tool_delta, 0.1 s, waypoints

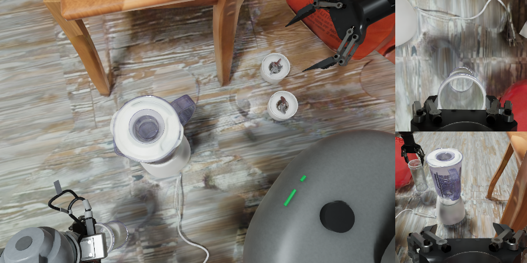R 190 617 286, -74 64 -22, -28 0 96, 96. L -230 815 -95, 0 100 -1, 19 -1 -98, 72. Camera 1007, 0 98 19, 100 0 0

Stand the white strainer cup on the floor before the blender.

R500500500500500500501 L537488496502500501459
